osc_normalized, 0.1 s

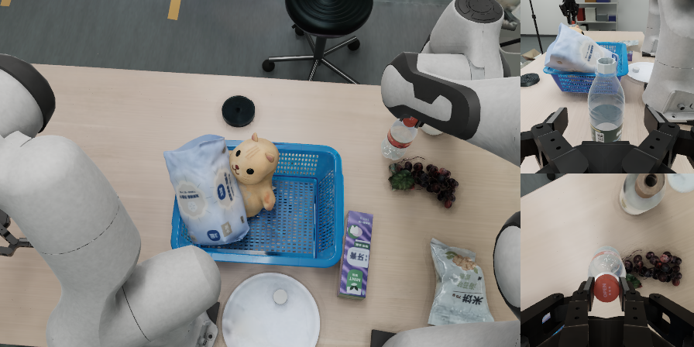R 483 -176 185, 0 0 -100, -32 -95 0, 27. L 139 519 184, 19 -92 -34, -98 -20 0, 85. Camera -51 58 1055, 38 6 -92, 17 -99 0

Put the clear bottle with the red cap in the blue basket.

[0.001, 0.000, 0.145, 0.000, 0.000, 0.000, 1.00, 0.000, 0.000, 0.000, 0.000, 0.000, 0.000, -1.00]
